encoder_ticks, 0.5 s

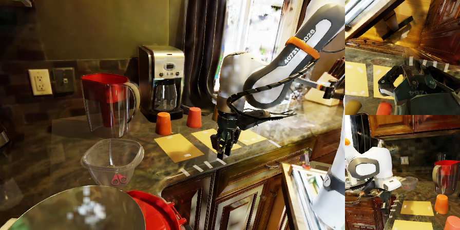R joints -1 -15 -6 -163 -4 149 29, 352 -37 31, -2 1 -100, 53 85 -1, 32. Camera 326 593 416, 31 -87 -37, -94 -35 4
2034,1877,1985,189,1997,3740,2374,32

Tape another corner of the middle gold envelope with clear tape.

2035,1912,1986,177,1996,3800,2369,31
